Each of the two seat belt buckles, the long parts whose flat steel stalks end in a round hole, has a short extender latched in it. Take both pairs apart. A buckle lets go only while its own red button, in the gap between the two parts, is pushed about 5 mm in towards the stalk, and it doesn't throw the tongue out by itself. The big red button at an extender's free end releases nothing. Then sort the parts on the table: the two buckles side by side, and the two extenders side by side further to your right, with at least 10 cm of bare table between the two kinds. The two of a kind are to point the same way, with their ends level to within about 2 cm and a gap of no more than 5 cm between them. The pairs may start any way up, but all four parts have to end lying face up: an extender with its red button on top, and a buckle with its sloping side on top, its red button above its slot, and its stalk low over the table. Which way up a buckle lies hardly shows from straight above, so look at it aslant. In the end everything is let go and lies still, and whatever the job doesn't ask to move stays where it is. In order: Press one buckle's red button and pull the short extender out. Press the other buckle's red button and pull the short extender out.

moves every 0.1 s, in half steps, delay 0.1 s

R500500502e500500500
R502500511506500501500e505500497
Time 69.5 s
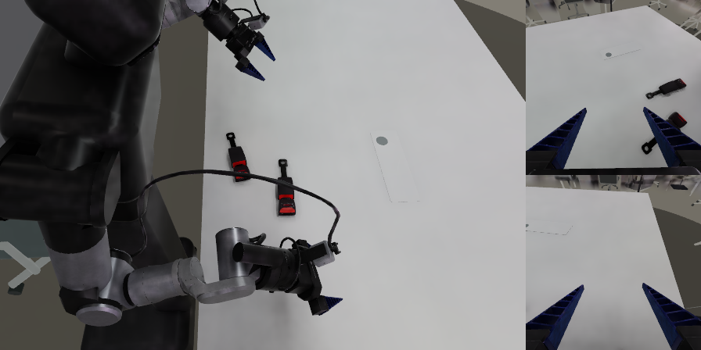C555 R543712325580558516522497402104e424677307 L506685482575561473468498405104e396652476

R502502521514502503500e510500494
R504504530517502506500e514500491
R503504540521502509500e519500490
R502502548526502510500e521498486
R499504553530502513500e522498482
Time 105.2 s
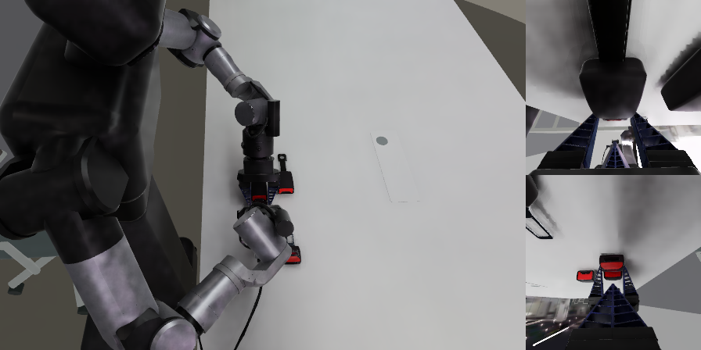C555 R498725381498577564400500497000e457663284 L498738388502584446600500503053e454654472

R500504510
R498504510
R498504510
R500504510
R500504510
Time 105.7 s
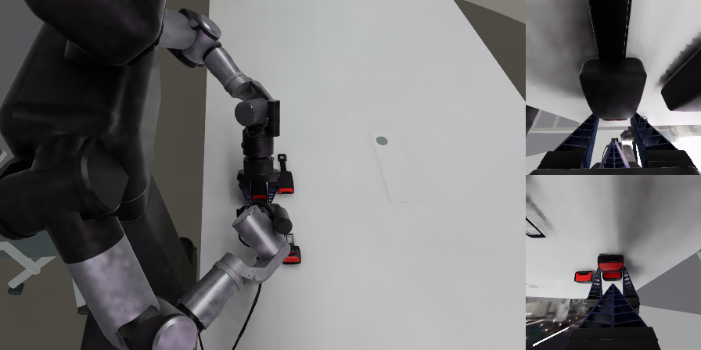C555 R497726383498577564400500497000e457664286 L498738388502584445600500503053e454654472

R500504510
R500504510
R502504511
R500504508
R501502504
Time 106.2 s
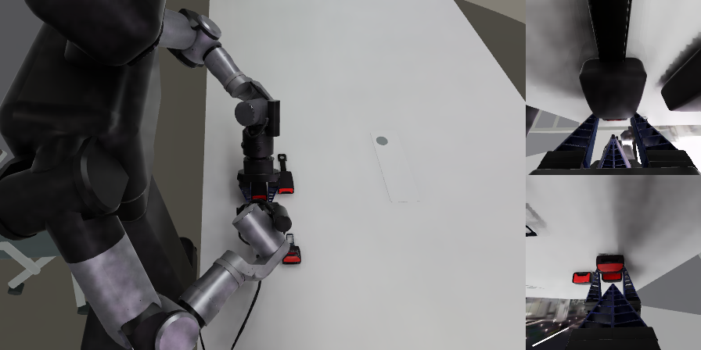C555 R497728385498577564400500497000e457664287 L498738388502584445600500503053e454654472

hold
hold
R501498504
R501498504
hold
hold
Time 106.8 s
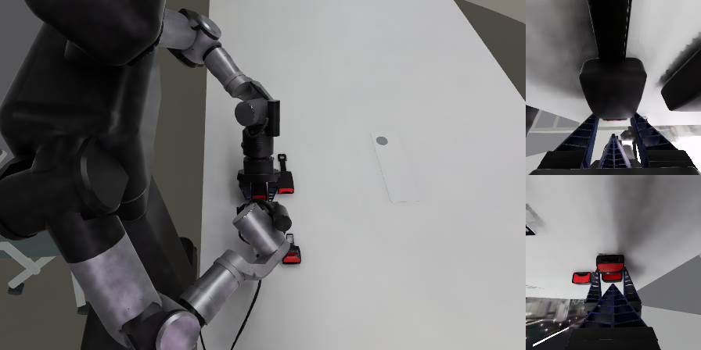C555 R497728386498576564400500497000e457665288 L498738388502584445600500503053e454654472

hold
R502510511
R502520519
R501524525
R502524527
R502514519
R501510515
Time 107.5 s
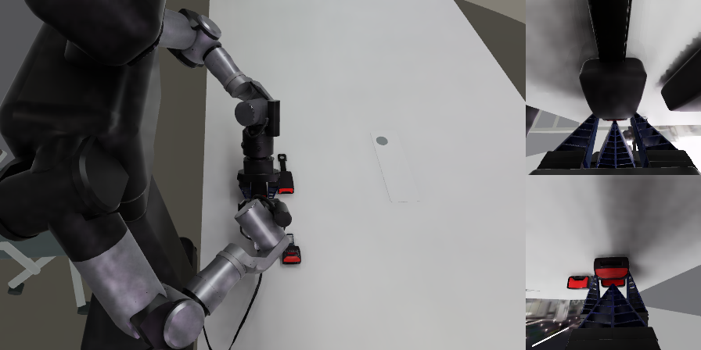C555 R498733391498576565400500497000e458667293 L498738388502584445600500503053e454654472

R502512519
R499508514
R500504510
R499502512
R498500516
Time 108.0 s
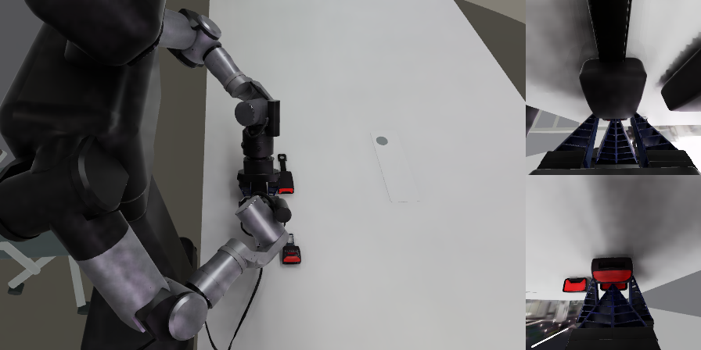C555 R498735394498577564400500497000e459668296 L498738388502584445600500503053e454654472

R497496522
R497494522
R498496518
R500502510
R500502510
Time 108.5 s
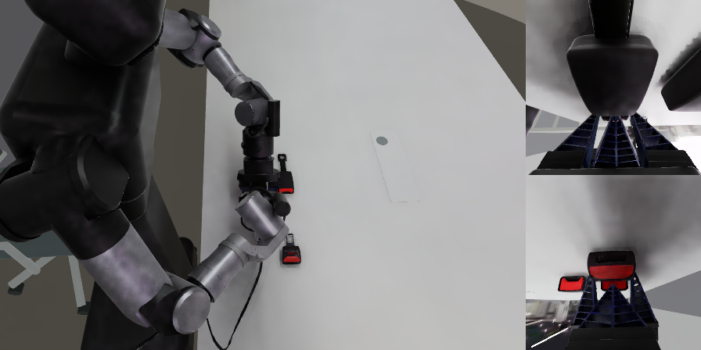C555 R498734398498576564400500497000e460668299 L498738388502584445600500504053e454654472

R499500506
hold
hold
hold
R499490494
R501482486
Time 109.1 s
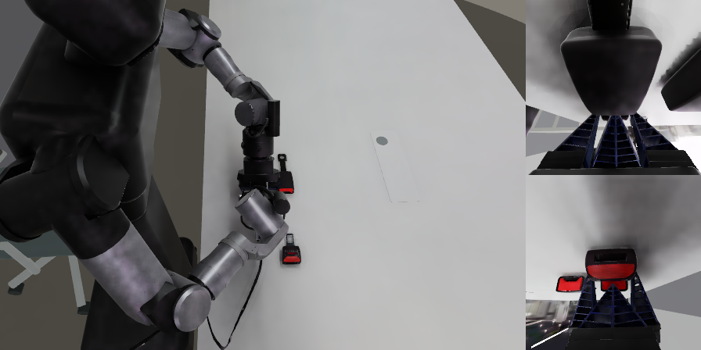C555 R498734399498576564400500497000e460668299 L498738388502584445600500504053e454654472

R503480478
R501478478
R498480479
R498482479 L499500494
R499482477 L499498485
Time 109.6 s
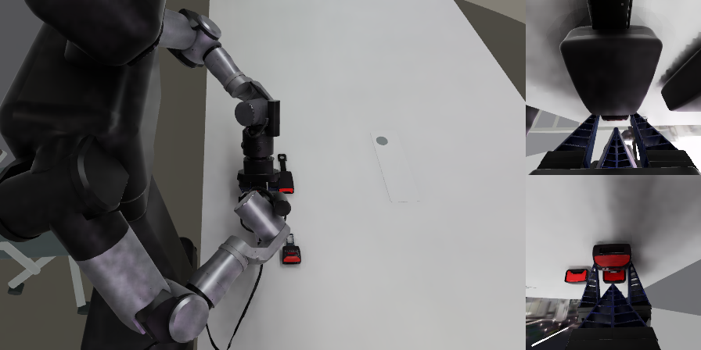C555 R498729394498576564400500497000e460666294 L498738387502584445600500504053e455654472

R501480476 L500498482
R501482478 L500498484
R501482478 L502496484
R499482475 L503496484
R499482475 L504496482
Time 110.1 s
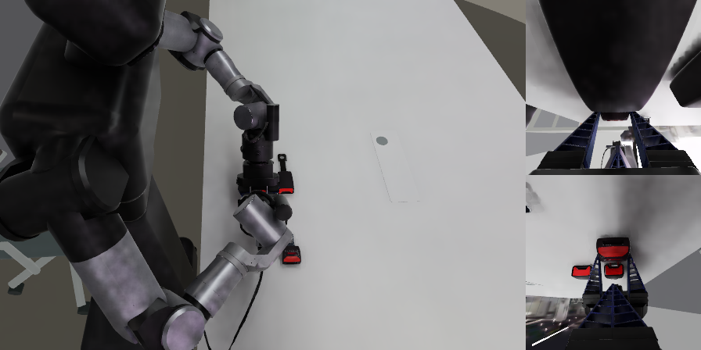C555 R498724388498576565400500497000e459664289 L497738383501584446600501504053e456655470

R500488484 L505496487
R500490484 L505494485
R499488477 L507494479
R500486471 L506490473
R502484474 L506490473
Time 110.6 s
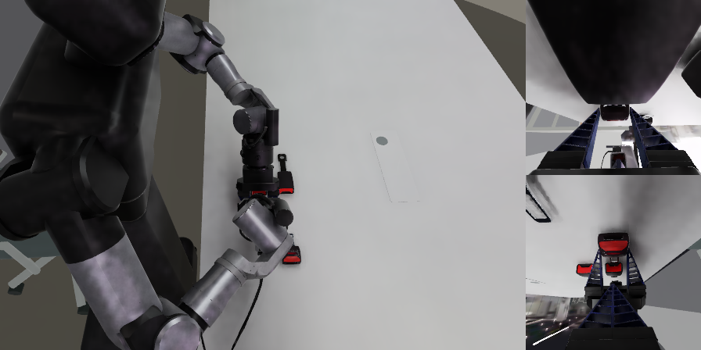C555 R498720383498576565400500497000e458662284 L497738379501584446600501504053e457656467

R502486474 L506490473
R500486473 L504490472
R500486473 L504492472
R500490482 L504492480
R500492482 L506494481
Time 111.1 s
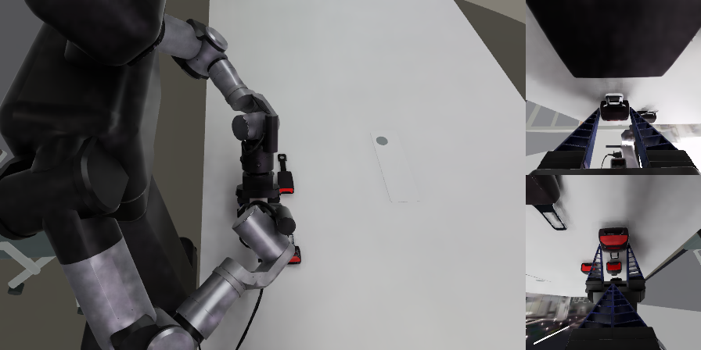C555 R499716377498576565400500497000e457659279 L497736372501584446600501503053e459658464

R499492475 L507494477
R501490469 L506492473
R500490471 L506494475
R500490471 L506496475
R500490471 L506494475
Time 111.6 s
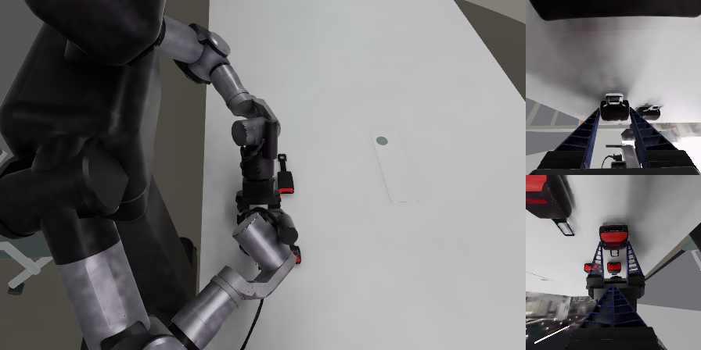C555 R499714371498576565400500497000e455656275 L497736366501584446600501503053e461659460

R500490471 L508494475
R498494481 L506496481
R498496479 L506498483
R500494473 L506500481
R501494467 L507500477
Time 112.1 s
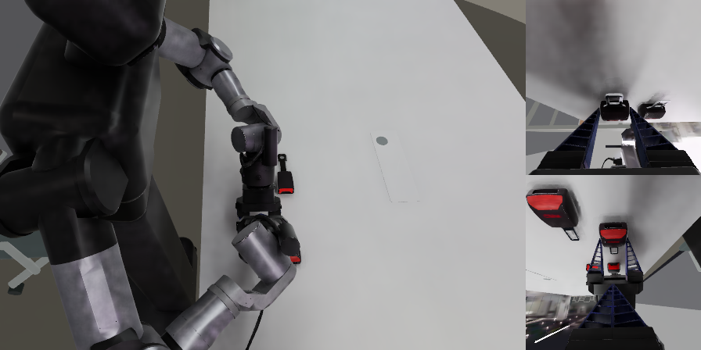C555 R499712365498576565400500497000e454653271 L498736361501584446600500503053e463660456

R501494469 L507502479
R500494471 L507502479
R500492471 L505500477
R498494471 L507500477
R498496479 L505500485
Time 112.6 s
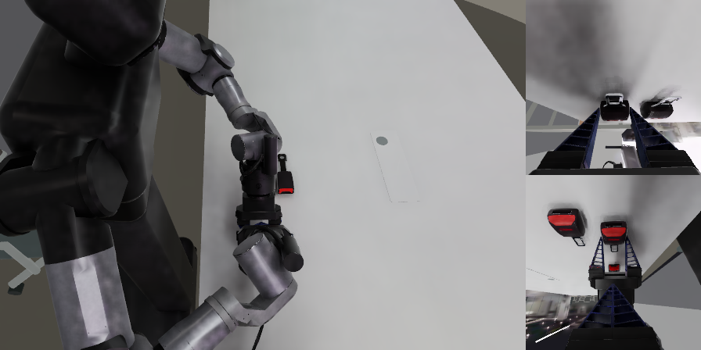C555 R499710358498576565400500497000e451650267 L498737355501584446600501503053e464662451

R500498482498500500540 L506500491
R500498480500500500540 L506500491
R499498477500500500540 L507500489
R499500475498500502540 L507500489
R500500480500500502540 L506500491
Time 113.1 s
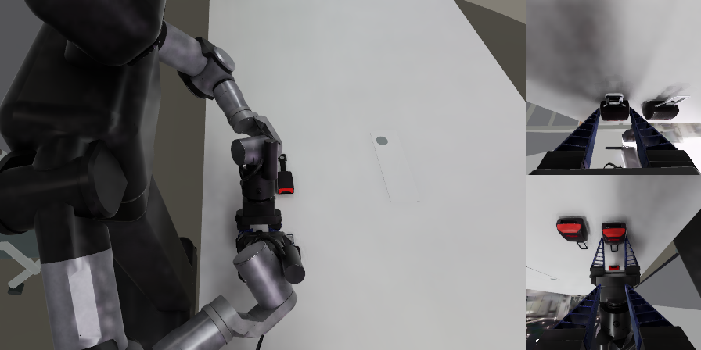C555 R499709354498576564400500497052e450648265 L498738353501584446600501503053e464662449

R502500482500500500540 L506500491
R500500482498500500528 L508500493
R500500484498500500514 L508498493
R499500487 L506500493
R498500489 L505500495
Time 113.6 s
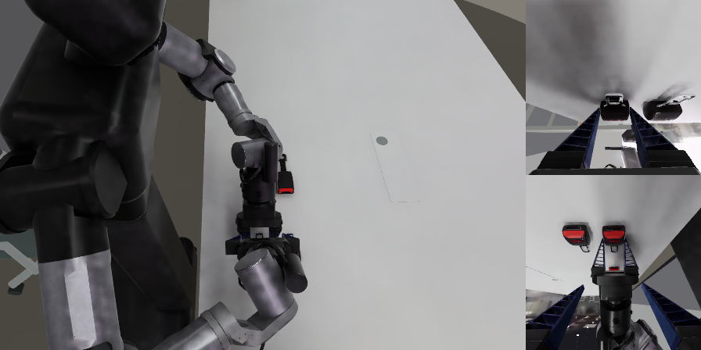C555 R500709350498577564400501496103e449647264 L498738351501584445600500503053e465663447

R500500490 L505500497
R500500490 L504500499
R501500488 L504500501
R499502487 L504500501
R499502485 L504500501
